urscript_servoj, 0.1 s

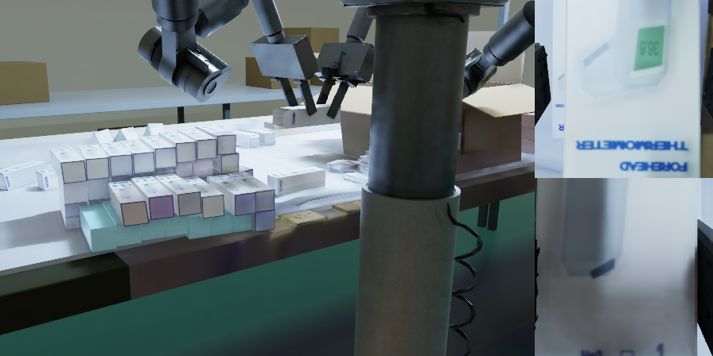R joints 145 -74 -110 -89 66 118 -46, 437 -182 202, -1 47 -88, 100 2 0, 43. L joints -134 -110 154 -85 -40 92 9, 436 -111 216, 1 -43 -90, -100 -1 -1, 58. Camera -590 691 370, 80 -55 -24, -56 -83 0
servoj([2.5380, -1.2865, -1.9261, -1.5528, 1.1562, 2.0638, -0.8053]) # right
rq_move(138) # right
servoj([-2.3337, -1.9159, 2.6914, -1.4854, -0.6897, 1.6067, 0.1528]) # left
rq_move(98) # left

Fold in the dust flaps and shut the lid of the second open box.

rq_move(147) # right
servoj([-2.3166, -1.8749, 2.6645, -1.5638, -0.7004, 1.5980, 0.1547]) # left
rq_move(97) # left
